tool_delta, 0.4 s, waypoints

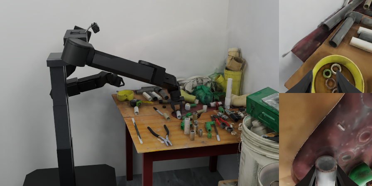R 237 796 1828, 22 97 -11, 97 -22 -4, 26. L -122 699 2101, 56 51 65, 76 2 -66, 34. Camera 797, 0 34 94, 100 0 0

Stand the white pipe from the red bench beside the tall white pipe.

R499502501500500501493 L507480488508513494499
